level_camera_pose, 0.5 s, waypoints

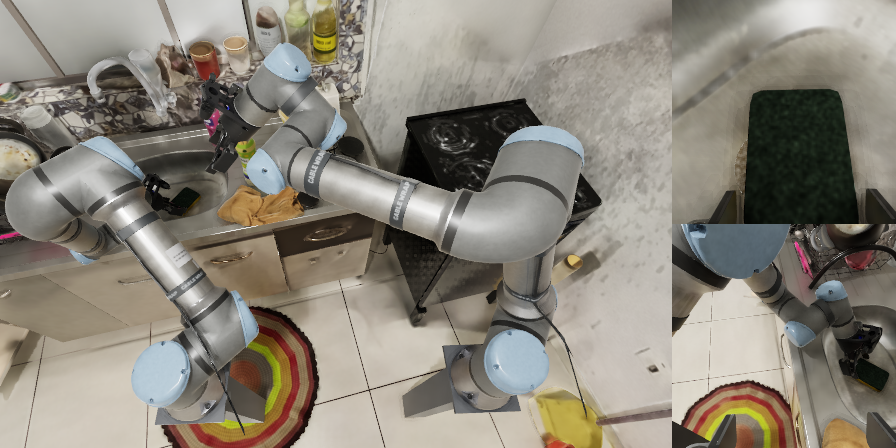R -278 627 560, -66 75 -6, -9 1 100, 88. L -587 1140 771, 27 85 46, 86 0 -51, 87. Camera 1039, 1 85 52, 100 -2 0
R431657390434575494491501600088 L353785443527585546586500449087

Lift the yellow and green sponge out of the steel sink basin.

L354787444527585546586500449046
